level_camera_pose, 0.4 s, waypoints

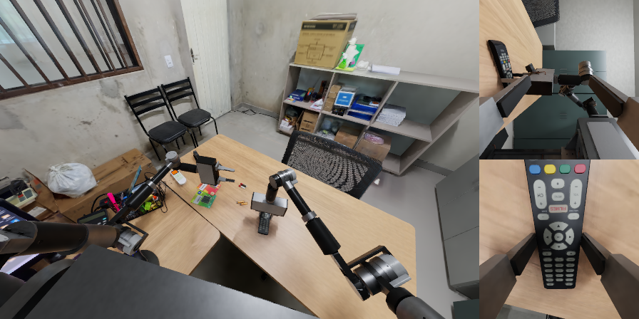R 128 743 380, 0 100 5, 97 1 -25, 48. L -38 560 489, 97 0 -23, 0 -100 0, 68. Base. Head 14 43. Camera 767, 0 68 73, 100 0 0
R532686345500600505597501475048 L491640372597500477500400500068 B500500500 E500500

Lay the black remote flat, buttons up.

R533687345501600504597500475068 L491640372597500477500400500067
